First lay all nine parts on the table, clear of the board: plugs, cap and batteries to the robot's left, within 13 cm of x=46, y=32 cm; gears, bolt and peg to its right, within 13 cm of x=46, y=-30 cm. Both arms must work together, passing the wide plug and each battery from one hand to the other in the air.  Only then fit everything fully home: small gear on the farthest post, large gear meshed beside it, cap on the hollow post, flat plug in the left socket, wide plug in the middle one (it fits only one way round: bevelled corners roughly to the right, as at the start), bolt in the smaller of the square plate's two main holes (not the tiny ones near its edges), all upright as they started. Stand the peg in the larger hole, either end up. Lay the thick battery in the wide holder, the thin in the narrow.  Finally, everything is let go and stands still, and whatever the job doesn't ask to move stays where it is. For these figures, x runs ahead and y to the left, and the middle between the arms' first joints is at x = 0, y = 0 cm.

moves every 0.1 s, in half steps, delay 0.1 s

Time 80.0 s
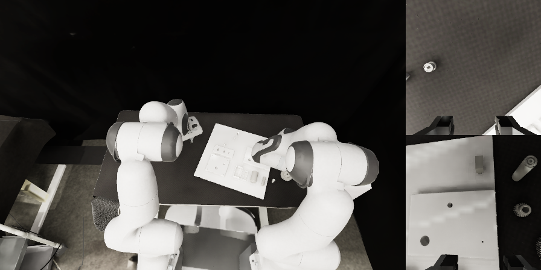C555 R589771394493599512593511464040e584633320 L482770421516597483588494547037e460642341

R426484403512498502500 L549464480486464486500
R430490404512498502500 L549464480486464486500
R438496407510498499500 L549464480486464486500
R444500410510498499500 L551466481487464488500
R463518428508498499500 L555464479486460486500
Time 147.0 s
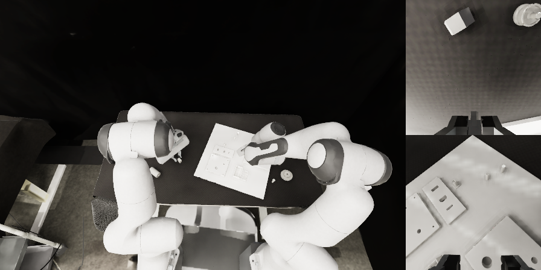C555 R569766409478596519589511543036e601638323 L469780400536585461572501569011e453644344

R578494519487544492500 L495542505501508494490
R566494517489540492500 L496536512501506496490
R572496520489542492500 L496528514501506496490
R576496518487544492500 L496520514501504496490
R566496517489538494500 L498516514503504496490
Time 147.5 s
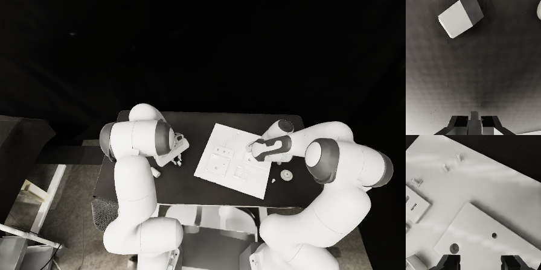C555 R583768410486598515597510521036e600638323 L469784399536584460573502568011e453646347

R572496520489540494500 L498514512503504494490
R578498521487542492500 L498514512501504494490
R566500519489538494500 L499514510
R572504522489540492500 L499512508
R575510524489542492500 L499506504
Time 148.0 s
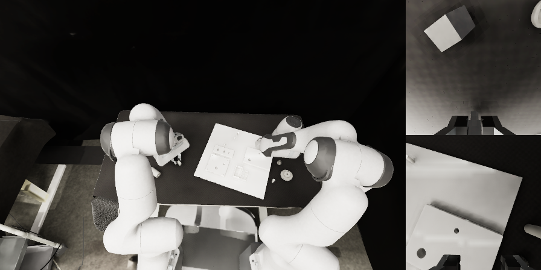C555 R598768412493599510600508498036e600638324 L469786401536584460574500567011e453648348

R564512523489536494500
R563520525489534494500
R557526526491532495500 L502498498
R553532527491530495500 L503498496
R545534528493528495500 L503498496
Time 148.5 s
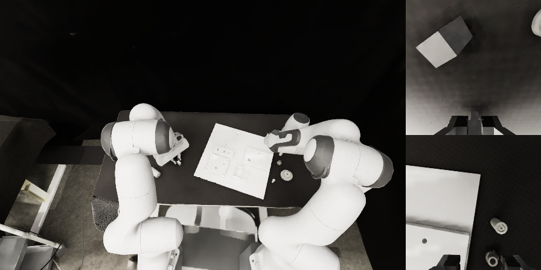C555 R610769412497600504597503477036e601640326 L468786401536584459575500567011e452649349

R531528526494520497500 L502498498
R519530525496514497500 L502498498
R511532522496512497500
R507532521496510497500
R508534519497510496500
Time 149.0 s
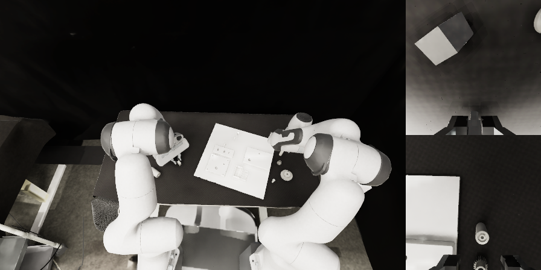C555 R615773413498600501595502469036e603642329 L469786401537583459574500567011e452649349

R507532521499508496500
R509532519499508496500
R509530521499508496500
R507526521500508498500
R505520521500506498500
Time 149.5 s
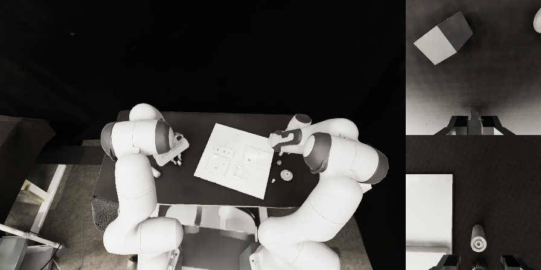C555 R616776413499600499594501467036e603644331 L469786401537583459574500567011e452649349

R503516521
R504512519
R502512518
R502512518
R502512516
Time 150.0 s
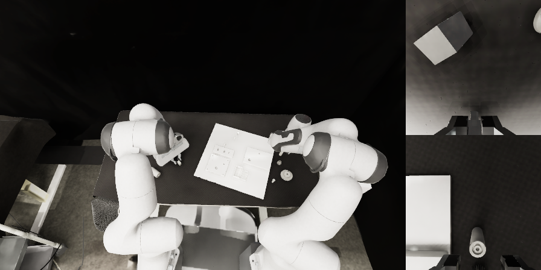C555 R616777414499600499594501465036e604645332 L469786401537583459574500567011e452649349

R500510512
R501506506
hold
hold
R502496498
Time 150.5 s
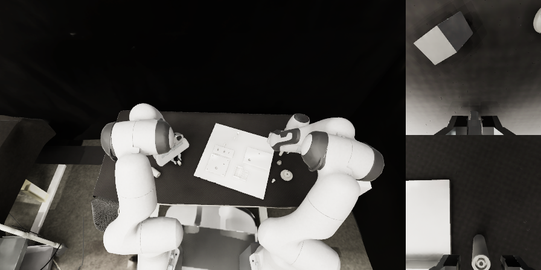C555 R616779416499600499593500465036e603647334 L469786401537583459574500567011e452649349

R500496498
R500496498
R498496498
R498496498
R498496498
R498496498
R498496498
R499496496
R499496496
R499496496
R499496496
R499496496
R499496496
R499496496 L500498500502500502525
R499496496 L500498500502500502525
R499498496 L500498500502500502524
R500498498
hold
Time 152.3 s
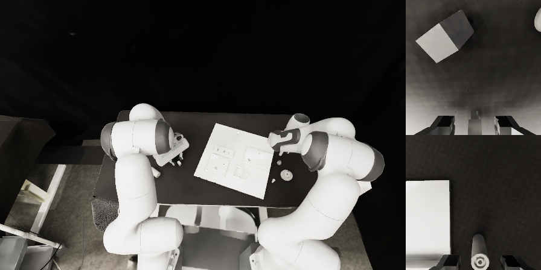C555 R616778416500600499594500465036e603647333 L469786401537583459574500567036e452648349

hold
hold
hold
hold
L502480500
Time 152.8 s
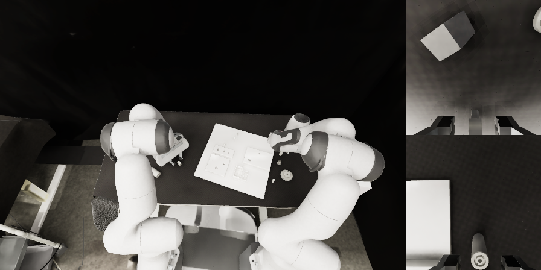C555 R616778416500600499594500465036e603646333 L469786401537584460574499567036e452647348

L500458500498500500500
L500444500502500502500
L498436498503500504500
L501450492512498516500
L502466486521498525500
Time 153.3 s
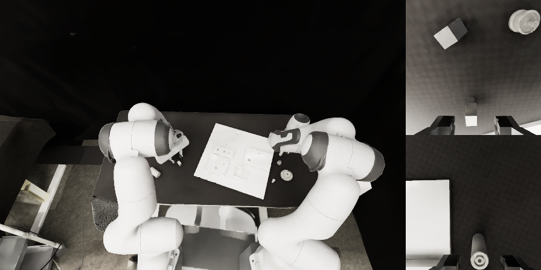C555 R616778416500600499594500465036e603646333 L469779402536586464574497567036e454644343

L504482482528500532500
L505492478531500537500
L505494478531500537500
L502494482533500537500
L502496484533500537500
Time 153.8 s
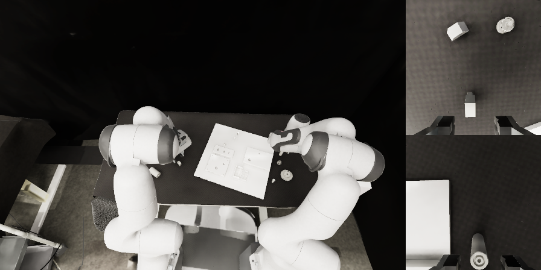C555 R616778416500600500594500465036e603646333 L470777401518597483574498567036e459638336

L502496486534500535500
L502502488523500525500
L501508492514500516500
L498514498507500509500
L494518503505498507500
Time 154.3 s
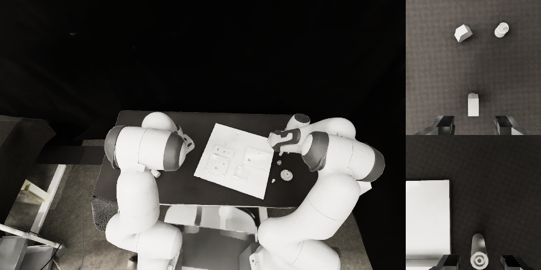C555 R616778416500600500593500465036e603646333 L471778398503600499575498567036e464635332

L493520505503498506500
L497520506501500506500
L499518506
L501518508
L501518508
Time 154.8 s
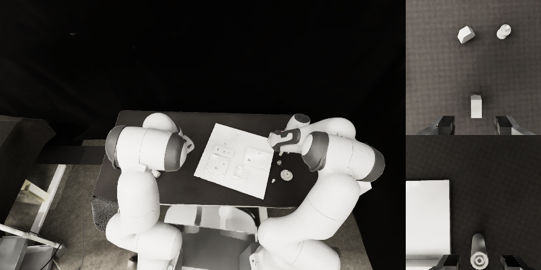C555 R616778416500600500593500465036e603646333 L471778398502600501575498567036e464636332

L499518508
L499518508
L499514510
L501510510
L501504510
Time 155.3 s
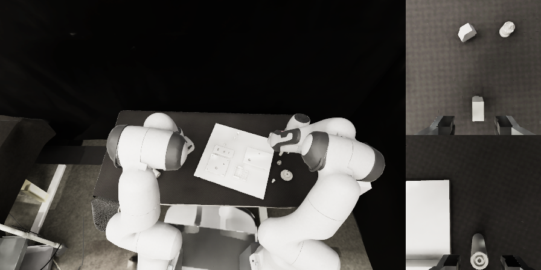C555 R616778416500600500593500465036e603646333 L470780398500600500575500567036e465636333

L501500508
L501498504
hold
L501496496
L499496496
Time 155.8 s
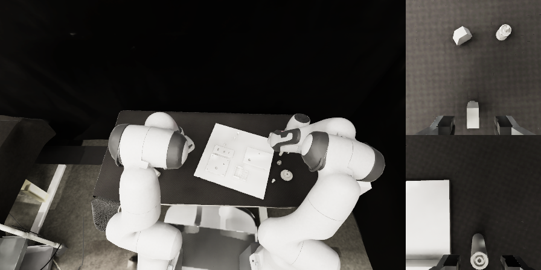C555 R616778416500600499593500465036e603647333 L470781399500600500575500567036e465637334

L499496496
L499496496
L499496496
L499496496
L499496496
L501496496
L501496496
L501496496
L500496498
L500496498
L500496498
R500512502500500500506 L500504498
R499522504500500500506 L500510498
R499530504500500498506 L500514498
R501532506 L500518498
R503530506 L500520500
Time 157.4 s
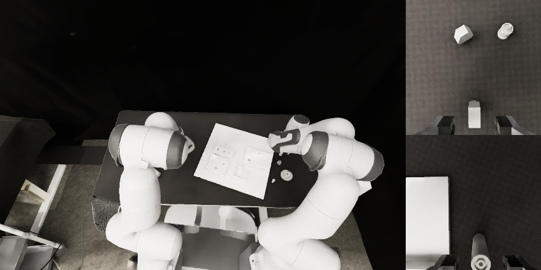C555 R616781415499600499594501465039e604648334 L470781399500600500575500567036e465637334

R505526507 L500524500
R505520507 L500524502
R505516507 L500528502
R505512507 L499532504
R505510507 L501532504
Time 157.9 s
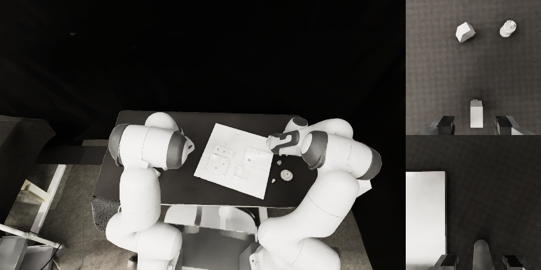C555 R616785416498600499594501466039e605650336 L470782398500600499575500567036e465638335

R505508505 L501532506
R505506505 L501528508
R503504504 L501524508
R503502504 L501522510
R503500504 L501522510
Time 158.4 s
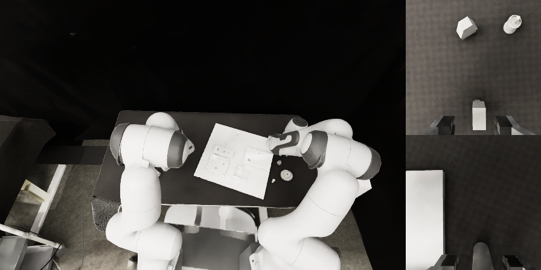C555 R616786416498600499594501466039e605651337 L470783398500600499575501567036e465639336

R503500504 L501520508
R503500504 L501516508
L501510508
L501502508
L501498506
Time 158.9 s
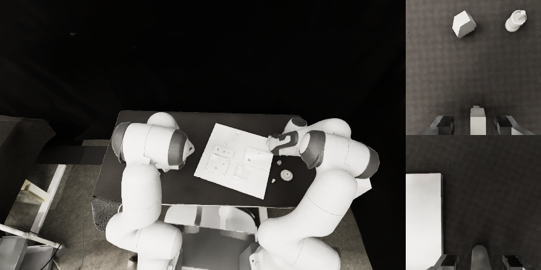C555 R616786416500600499594500465039e605651338 L470786399500600500574500567036e465640338

L502496502
L500496498
L501496496
L501496496
L501496496
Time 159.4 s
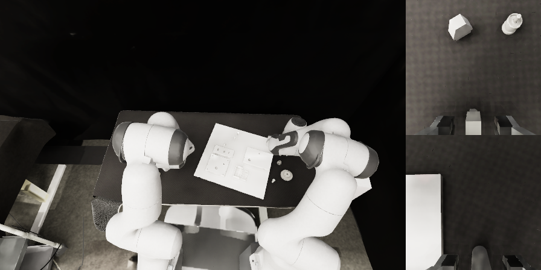C555 R616786416501600499593499464039e604651338 L470786399500600501574499567036e465641339

L501496496
L501496496
L501496496
L501496496
L501496496
L501496496
L501496496
L501496496
L501496496
L501496496
L500496498
R500500498500500502460 L500496498500498500463
R498500500500500502460 L500496498500498500463
R498500500500500502473 L500496498500498500478
R498500500500500502485 L500498498500500500488
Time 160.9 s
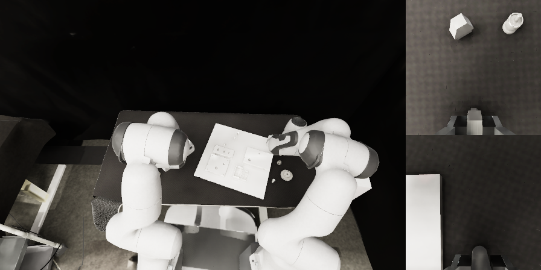C555 R617786416501600499593499464015e604651338 L470786399500600500574500567012e465640339

R498500500500500502485 L500500498500500500488
R498500500500498502485 L500500500500500500488
hold
hold
hold
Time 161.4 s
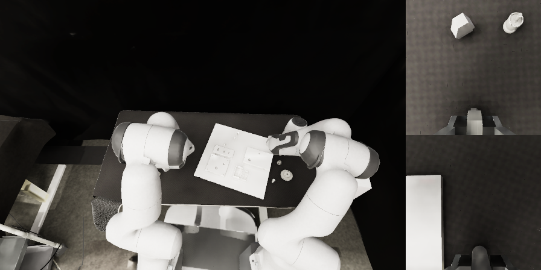C555 R616786417500600500593500464015e605651337 L470786399500600500574500567012e465640338

hold
L500480502
L500458502
L525442509500514500490
L548436517500528500490
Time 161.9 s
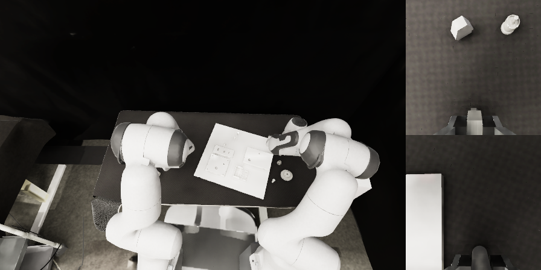C555 R616786416500600500594500465015e605651337 L471782399501600500575499566012e465638336

L547448514502530502490
L558464520502536502490
L565478527501540504490
L557490528499536504490
L566494533499538504490
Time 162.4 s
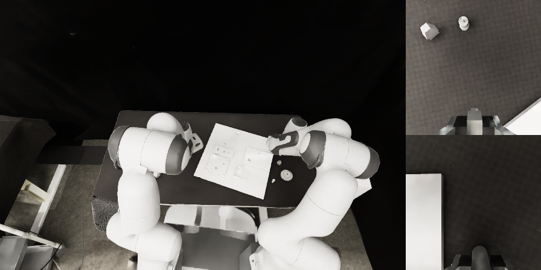C555 R616786416500600500594500465015e605651337 L483774401502600500586498550012e467635330

L572496538499542504490
L562500537499536504490
L567504539501538504490
L573510542501542504490
L561516541501538504490
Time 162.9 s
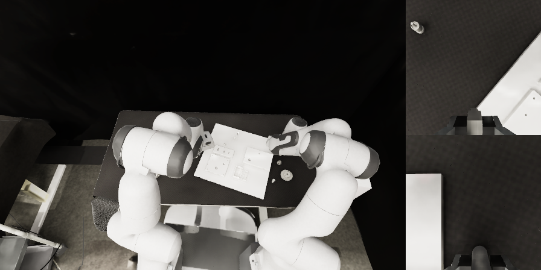C555 R616786416500600499594500465015e605651337 L496770404503600500595497530012e470635329

L569520544499538506490
L574524546499542506490
L565526543499536506490
L574526546499538504490
L578528549501542504490
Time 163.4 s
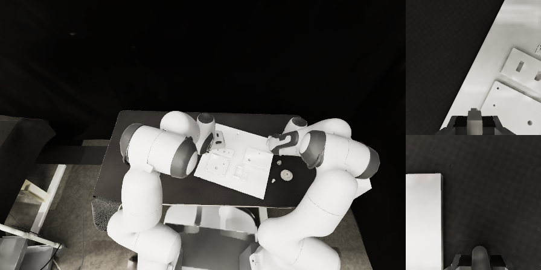C555 R616786416500600499594500465015e605651337 L510769408502600500600498509012e473637332

L567528545501536504490
L573530546501538504490
L576534547501540504490
L567534545501536504490
L563540545501534504490
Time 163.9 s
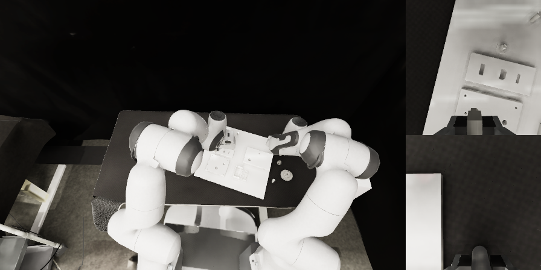C555 R616786416500600499594500465015e605651337 L524769412503600500599497486012e477641336

L555546542501532506490
L547548541501530506490
L541548538501526504490
L534542535501520504490
L520544531501514504490
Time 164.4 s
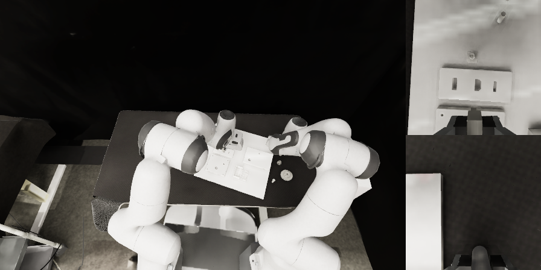C555 R616786416500600499594500465015e605651337 L532772415502600500595498470012e481646340

L509544525501510504490
L503546523501506504490
L501546520501506504490
L501546522501504504490
L503546523504504503490
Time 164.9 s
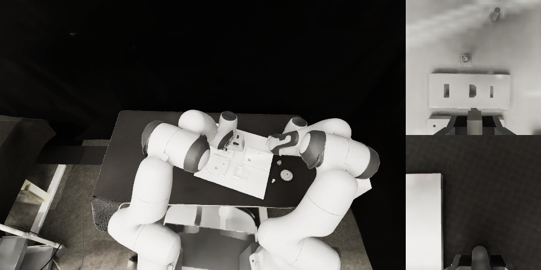C555 R616786416500600499594500465015e605651337 L533775415501600498595498468012e482649342

L503540525504504503490
L503536525504504503490
L503530525506504503490
L503528525506504503490
L501526522506504503490
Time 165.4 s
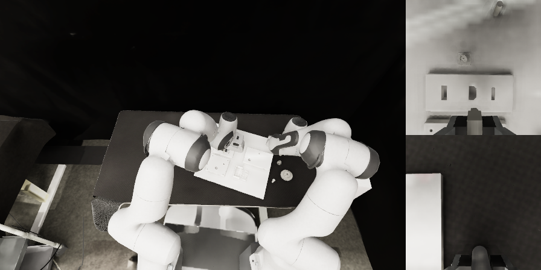C555 R616786416500600499594500465015e605651337 L534777415501600498595498468012e483650344

L501528522506504503490
L501526520
L500522516
L501512510
L499502504
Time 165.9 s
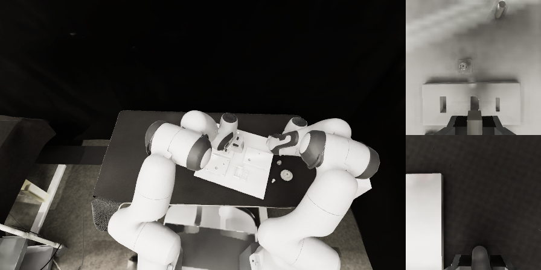C555 R616786416500600499594500465015e605651337 L534781418500600500594500465012e483653346

L500494500
L498490498
L499490496
L497492496
L497492494
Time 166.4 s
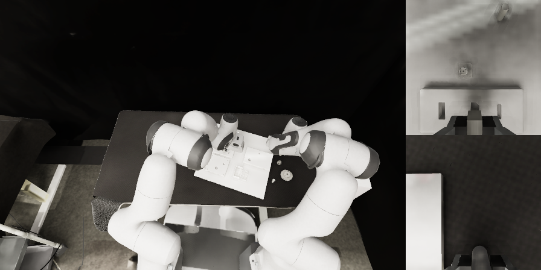C555 R616786416500600499594500465015e605651337 L534781419500600500594500466012e484654346

L497492494
L497492494
L497492494
L497494494
L495496491
L495498491
L497500494
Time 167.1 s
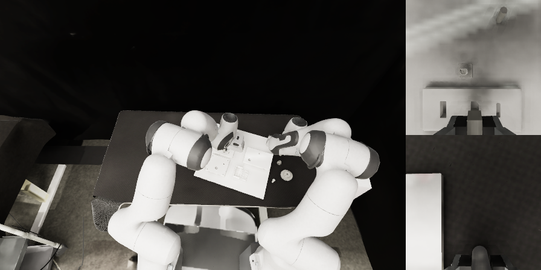C555 R616786416500600499594500465015e605651337 L534781419500600501594500466012e483653346

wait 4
L502502502
L501504504
L501506504
L503508504
L503510506
L505512507
L505514507
L505516509
L505518509
L505522509
L505522509
L505522509
L505520509
L505520509
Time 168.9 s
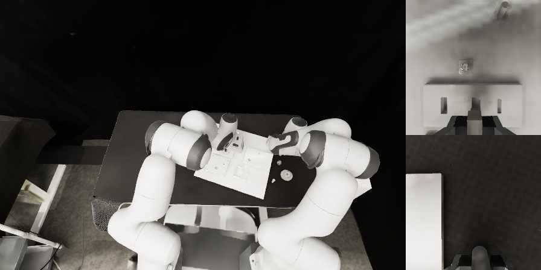C555 R616786416500600499594500465015e605651337 L533781418500600500594500466012e483653346

L507518509
L507512511
L506508513
L505508509
L501508504
